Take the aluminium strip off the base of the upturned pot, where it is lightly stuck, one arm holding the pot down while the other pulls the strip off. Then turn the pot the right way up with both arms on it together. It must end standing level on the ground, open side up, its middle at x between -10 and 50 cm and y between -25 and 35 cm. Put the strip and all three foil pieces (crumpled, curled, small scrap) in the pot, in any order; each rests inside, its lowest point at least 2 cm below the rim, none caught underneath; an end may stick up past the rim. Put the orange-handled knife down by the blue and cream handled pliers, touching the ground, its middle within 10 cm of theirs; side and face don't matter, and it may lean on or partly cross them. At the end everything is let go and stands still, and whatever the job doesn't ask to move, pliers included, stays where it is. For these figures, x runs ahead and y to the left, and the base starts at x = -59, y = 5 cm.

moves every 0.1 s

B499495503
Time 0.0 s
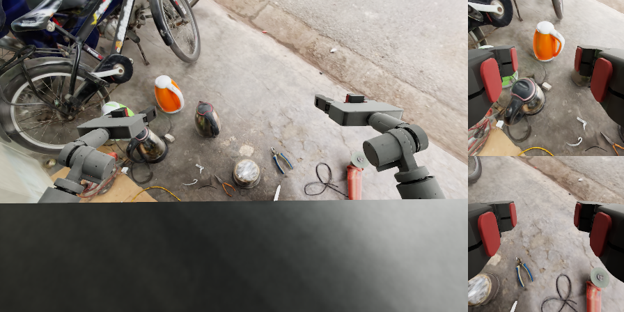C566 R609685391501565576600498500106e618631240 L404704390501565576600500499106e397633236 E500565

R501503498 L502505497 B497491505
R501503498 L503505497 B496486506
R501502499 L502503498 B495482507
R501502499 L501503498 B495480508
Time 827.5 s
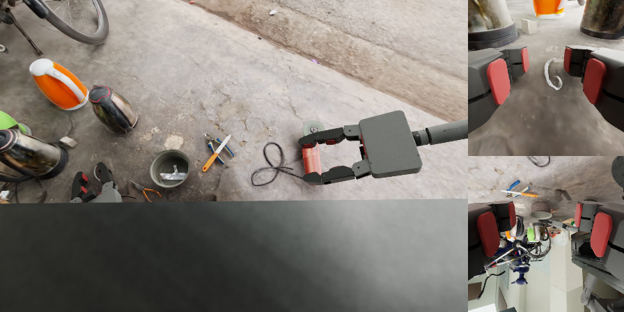C566 R562671323415553500500500400106e669575266 L348728332453533582587505548061e389629216 E500565

L501501497
L501501499500500499515
hold
L500501500500500500509
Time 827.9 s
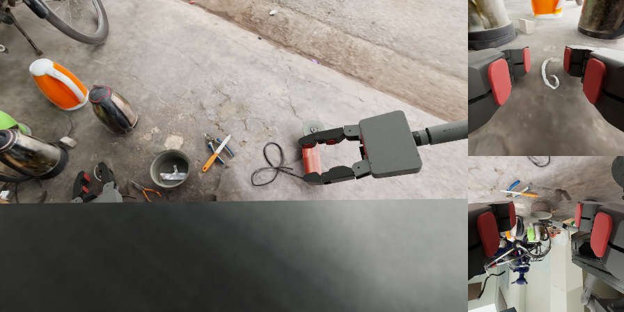C566 R562671323415553500500500400106e669575266 L348728332454533582588504548065e389629216 E500565

hold
L500500500500500499506
hold
L501502499
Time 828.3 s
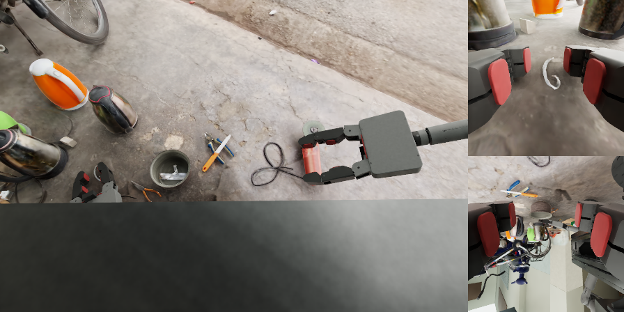C566 R562671323415553500500500400106e669575266 L348728332454533582588504548065e388629216 E500565

hold
L500501499500500500508
hold
hold
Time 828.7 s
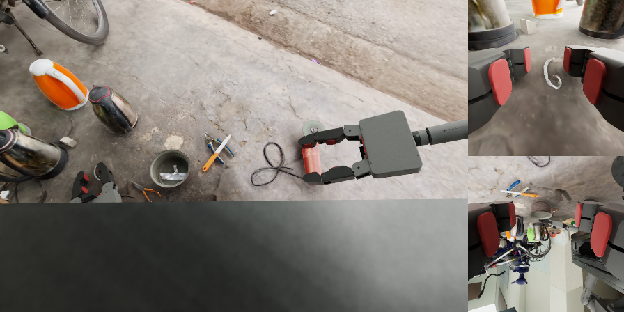C566 R562671323415553500500500400106e669575266 L348728332454533582588504548066e388629216 E500565

hold
hold
hold
hold
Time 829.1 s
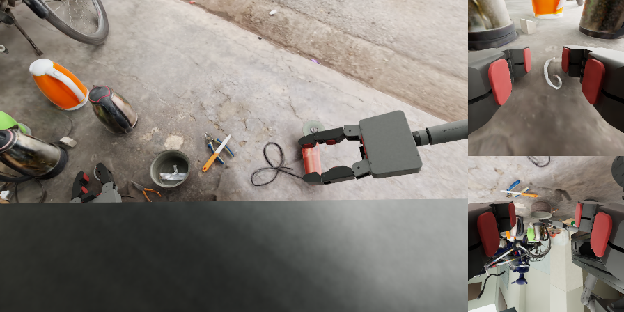C566 R562671323415553500500500400106e669575266 L348728332454533582588505548066e388629216 E500565

L501500500500500500506
hold
hold
L500500500500500500508
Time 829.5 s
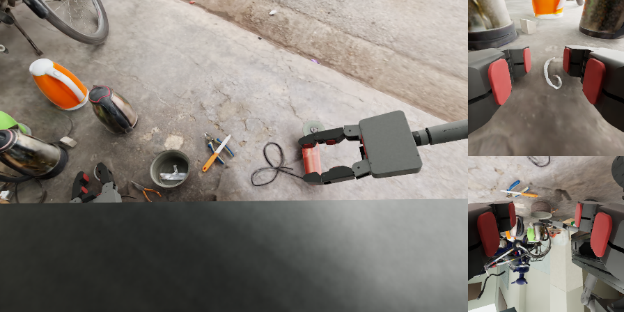C566 R562671323415553500500500400106e669575266 L348728332454533582588505548066e388629216 E500565

hold
L500500500500500500506
hold
hold
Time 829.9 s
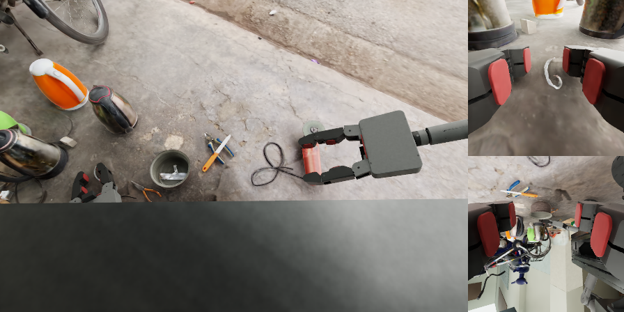C566 R562671323415553500500500400106e669575266 L348728332454533582588505548067e388629216 E500565

L500500500500500500505
hold
hold
hold
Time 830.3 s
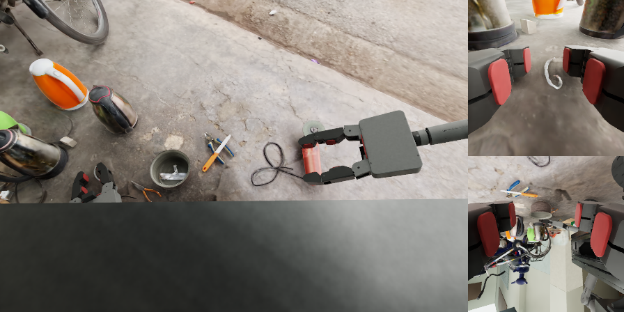C566 R562671323415553500500500400106e669575266 L348728332454533582588505548066e388629216 E500565

hold
L500500500500500500505
hold
hold
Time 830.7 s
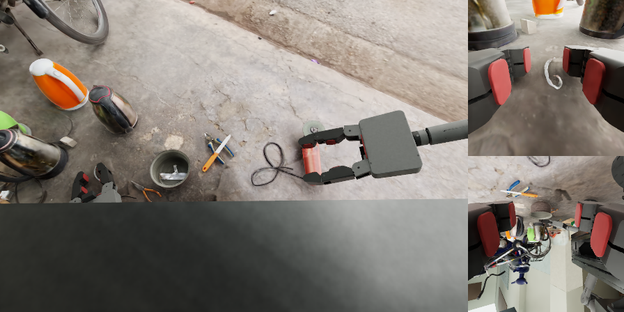C566 R562671323415553500500500400106e669575266 L348728332454533582588505548067e388629216 E500565

hold
hold
hold
hold
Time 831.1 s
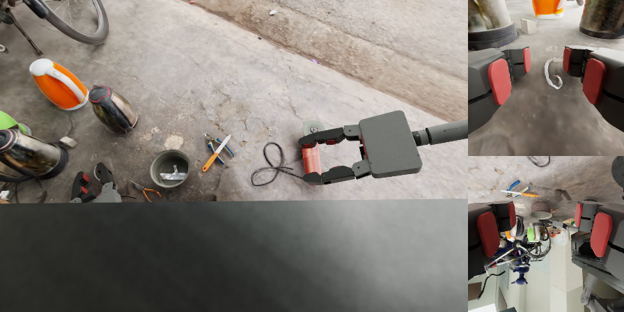C566 R562671323415553500500500400106e669575266 L348728332454533582588505548068e388629216 E500565

hold
hold
hold
hold
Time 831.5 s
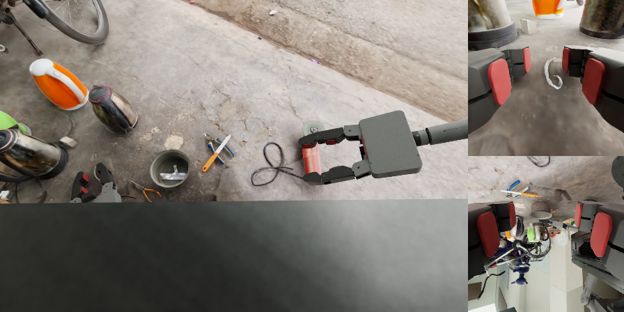C566 R562671323415553500500500400106e669575266 L348728332454533582588505548067e388629216 E500565

L500500500500500500505
hold
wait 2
L500500500500500500493
L500501499499500501500
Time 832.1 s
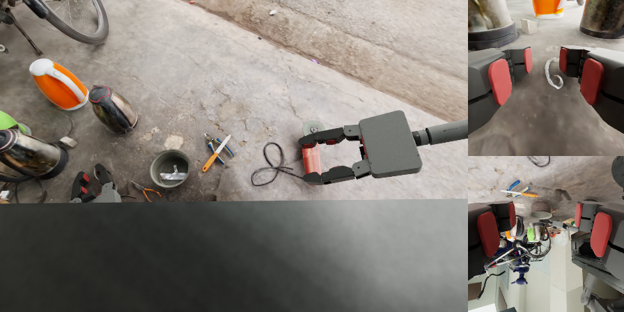C566 R562671323415553500500500400106e669575266 L347728332453533582588505548059e388629216 E500565

hold
hold
hold
hold
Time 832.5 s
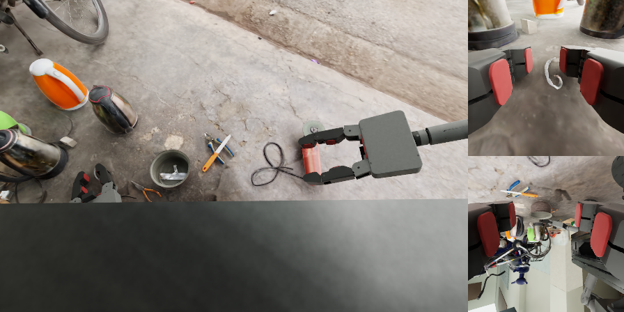C566 R562671323415553500500500400106e669575266 L347728332453533582588505548058e389629216 E500565

hold
L500500500500500500495
L501501499500500500495
L501501499500500500512
hold
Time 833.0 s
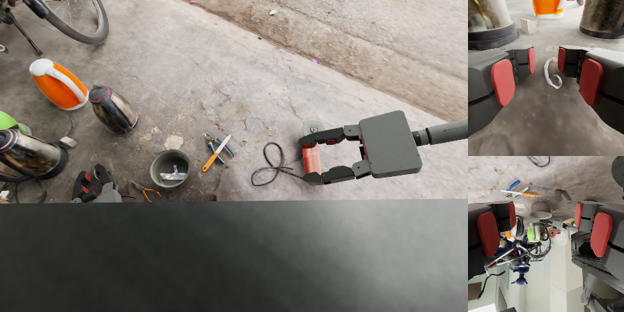C566 R562671323415553500500500400106e669575266 L348728332453533582588505548052e389629216 E500565

hold
hold
L500501500500500500495
L500501500500500500495
L500501500500500500512
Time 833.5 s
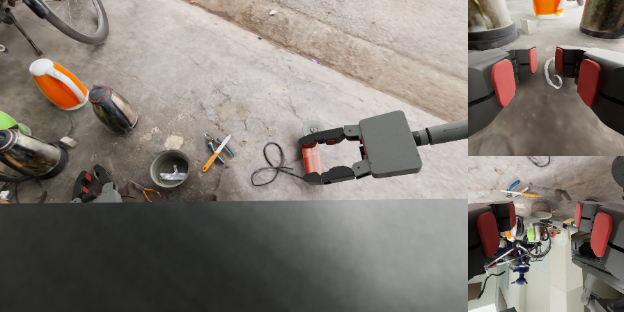C566 R562671323415553500500500400106e669575266 L348728332453533582588505548043e389629217 E500565

hold
hold
hold
L500501499499500500496
hold
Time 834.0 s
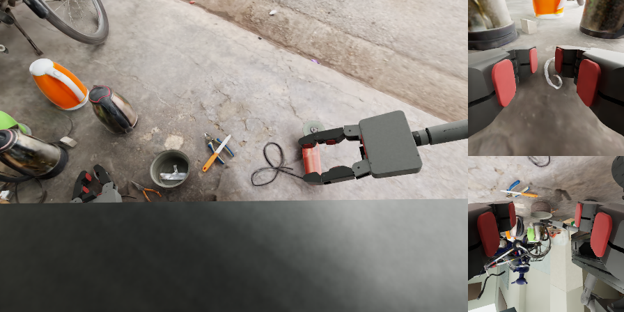C566 R562671323415553500500500400106e669575266 L348728332453533582588505548040e389629216 E500565

hold
L500500499500500500505
hold
hold
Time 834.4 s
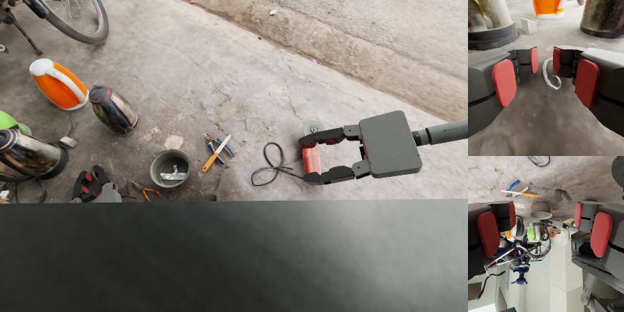C566 R562671323415553500500500400106e669575266 L348728332453533582588505548041e389629216 E500565

hold
hold
L500501500500500500496
L500502500
L501502500500500500509
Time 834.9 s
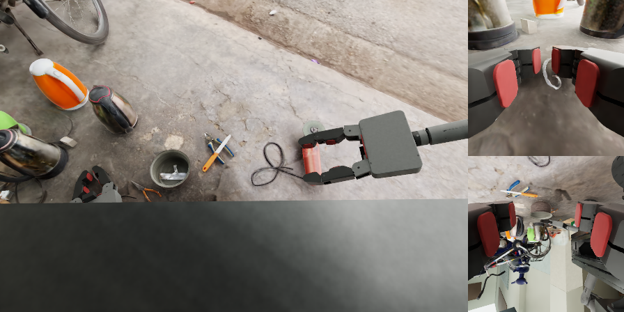C566 R562671323415553500500500400106e669575266 L348728332453533582588505548032e389629217 E500565

hold
hold
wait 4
L500501499500500500496
hold
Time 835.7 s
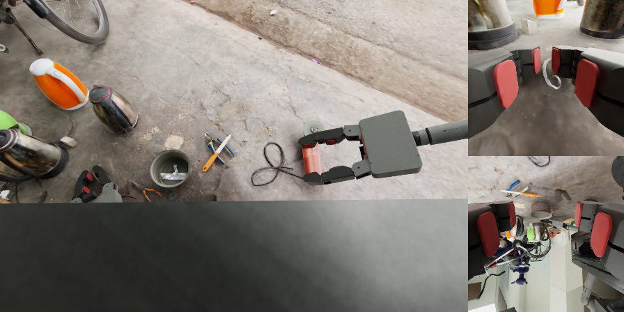C566 R562671323415553500500500400106e669575266 L348728332453532582588505548029e389629217 E500565

hold
L500501499499500500507
hold
hold
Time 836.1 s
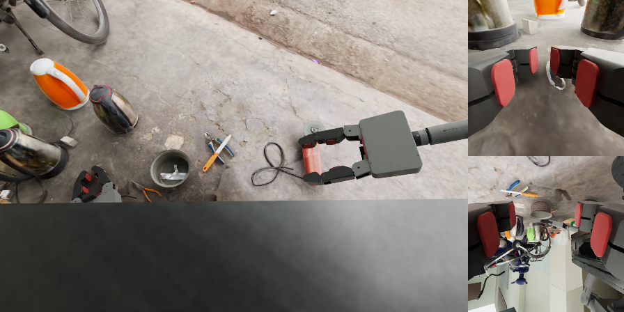C566 R562671323415553500500500400106e669575266 L347728332453533582587504549032e389629217 E500565

hold
hold
L502501500500500500496
L503501501
L502502500500500500506
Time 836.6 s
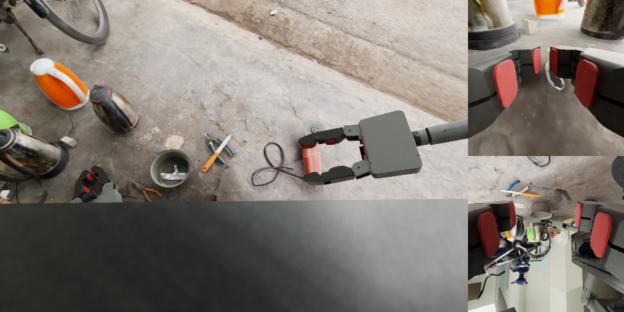C566 R562671323415553500500500400106e669575266 L348728332453532582587504549027e390629217 E500565

L502502500500500500506
hold
L501501500499501500505
hold
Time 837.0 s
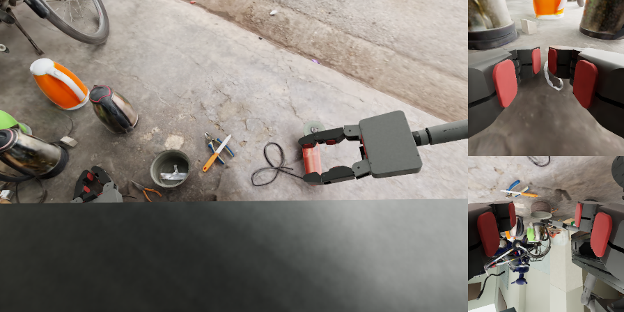C566 R562671323415553500500500400106e669575266 L348728333453532582587504548026e390629217 E500565

L500502498
hold
hold
hold
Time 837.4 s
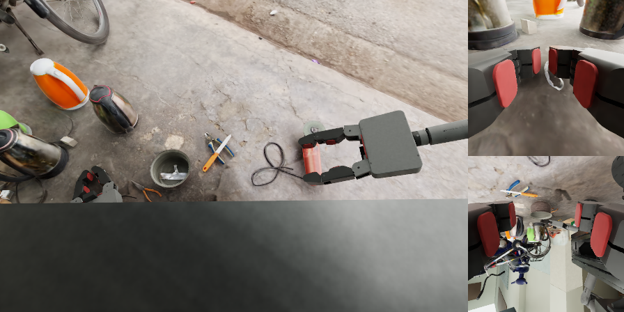C566 R562671323415553500500500400106e669575266 L348728332453532582588504548026e389629217 E500565

L501501500500500500505
hold
hold
hold
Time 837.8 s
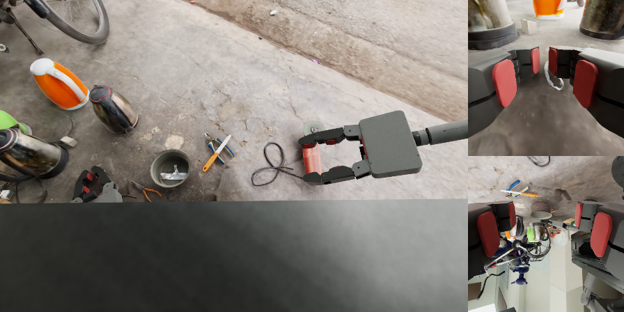C566 R562671323415553500500500400106e669575266 L348728332453532582587504548027e389629217 E500565

hold
hold
hold
hold
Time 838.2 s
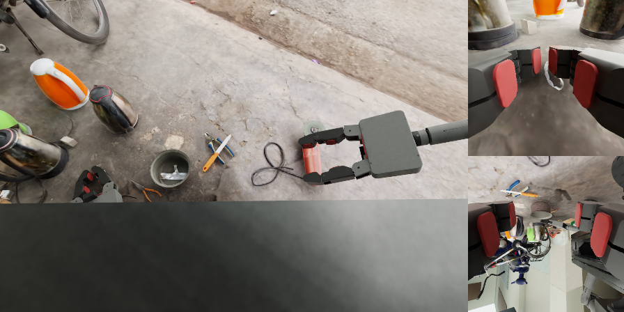C566 R562671323415553500500500400106e669575266 L348728332453532582587504548026e389629218 E500565

hold
hold
hold
hold
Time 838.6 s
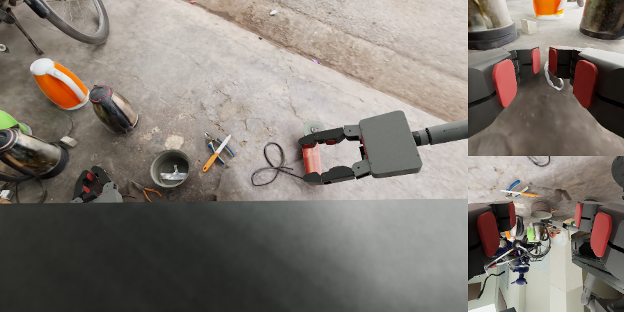C566 R562671323415553500500500400106e669575266 L348728332453532582587504548027e389629218 E500565

L500502499
hold
hold
hold
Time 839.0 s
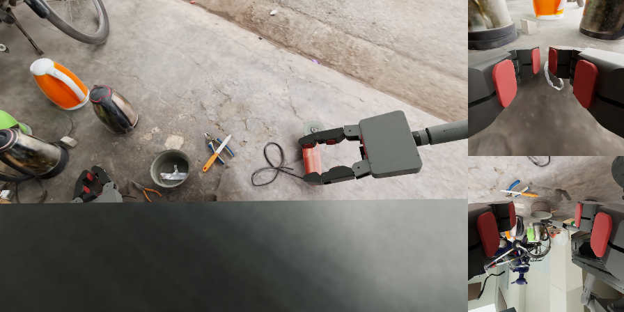C566 R562671323415553500500500400106e669575266 L348728333453532582588504548026e390629218 E500565

hold
hold
hold
hold
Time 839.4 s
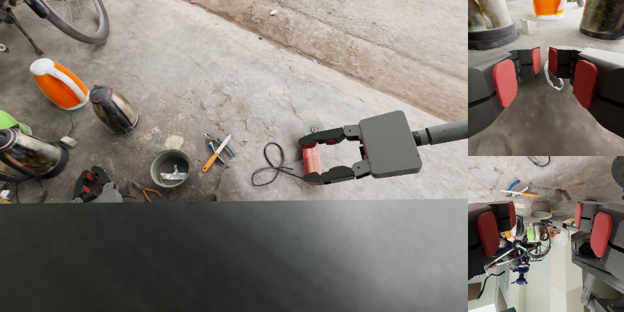C566 R562671323415553500500500400106e669575266 L348728333453532582588504548026e390629218 E500565

hold
hold
hold
L501501499
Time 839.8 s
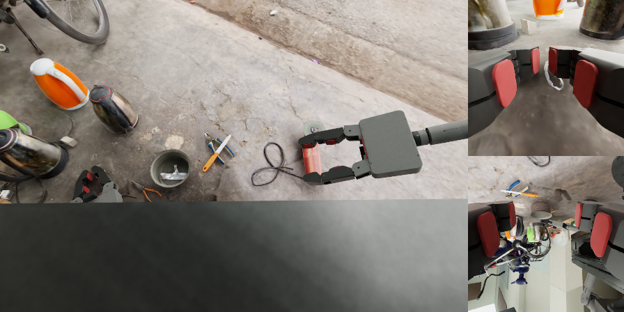C566 R562671323415553500500500400106e669575266 L348728333453532582588504548027e390629218 E500565

hold
hold
L501502499499500500505
hold
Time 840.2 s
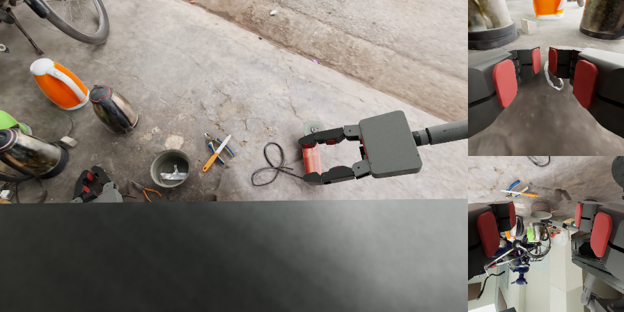C566 R562671323415553500500500400106e669575266 L348728333453532582587504548025e389629217 E500565

hold
L501501500500500500506
hold
hold
